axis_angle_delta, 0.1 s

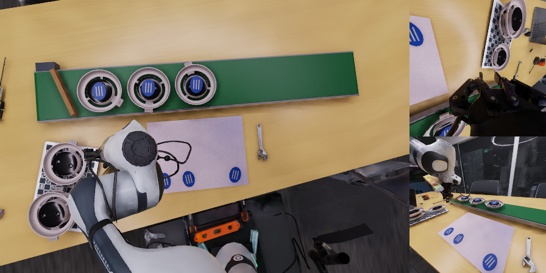R 466 414 141, -1 47 -88, 4 88 47, 40. Camera 459 171 893, 5 -10 -99, -8 -99 9

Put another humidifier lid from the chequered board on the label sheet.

position: -2.9 5.5 -1.9; rotation: -0.38 -0.51 -0.77 2.6; gripper: 4.0
